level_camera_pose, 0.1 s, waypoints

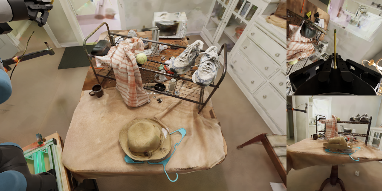R -349 187 540, 21 31 93, -40 -84 37, 6. Camera 849, -1 81 59, 100 1 0
R413547385521531593460416537006

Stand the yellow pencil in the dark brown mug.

R387544370517516597431432523000
